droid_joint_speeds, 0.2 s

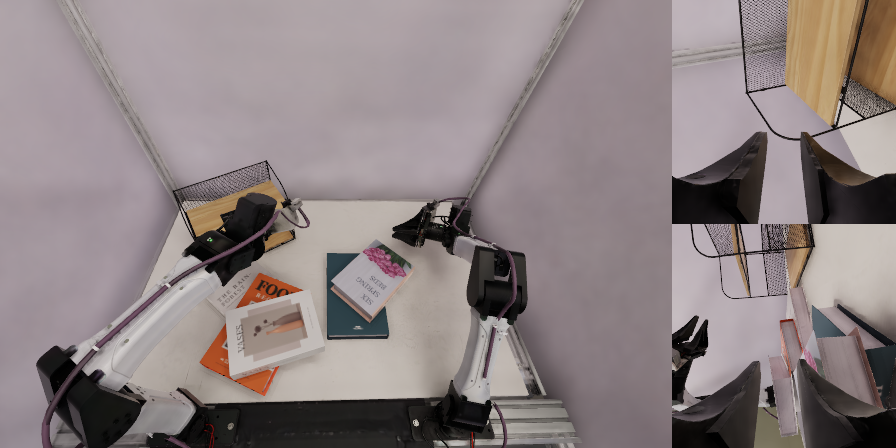R joints -11 130 87 10 -75 59, 500 -229 127, 41 90 -14, -6 -13 -99, 27. L joints -32 85 84 -34 -42 56, 391 222 308, 86 24 -46, -39 -28 -88, 28. Camera -68 1 836, 64 -4 -77, -2 -100 3

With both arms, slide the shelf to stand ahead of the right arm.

[0.00, 0.02, 0.02, 0.00, -0.01, 0.01, 0.69, 0.00, 0.00, 0.00, 0.00, 0.00, 0.00, 0.69]
